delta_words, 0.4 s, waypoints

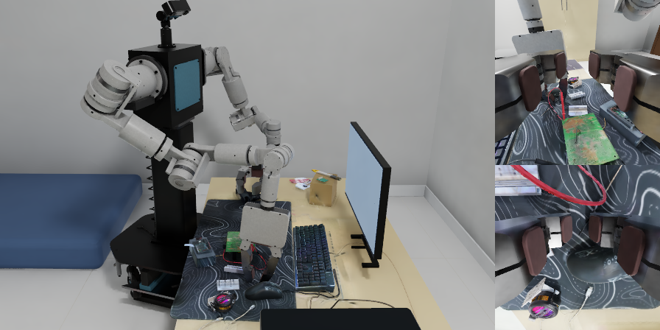R 32 951 1428, -11 99 1, 96 11 -27, 34. L -2 704 1658, -27 8 -96, -96 4 27, 45. Camera 962, 0 34 94, 100 0 0

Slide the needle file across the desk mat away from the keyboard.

R left 7 away 3 cw 2 open 1 L left 2 down 2 away 1 tipaway 0 open 1
